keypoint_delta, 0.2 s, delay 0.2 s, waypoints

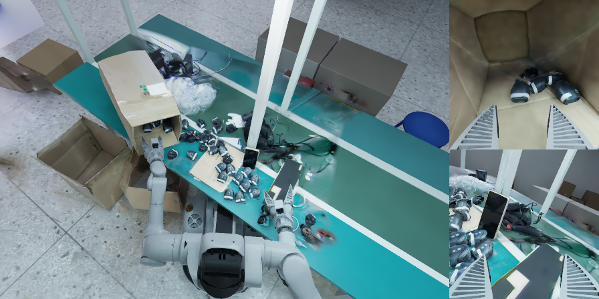R 284 1211 505, 4 37 93, 94 -32 8, 119. L -404 1257 836, -32 38 87, 94 24 24, 84. Camera 1347, 1 85 52, 100 -2 0

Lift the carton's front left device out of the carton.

L475510544491496497511500504
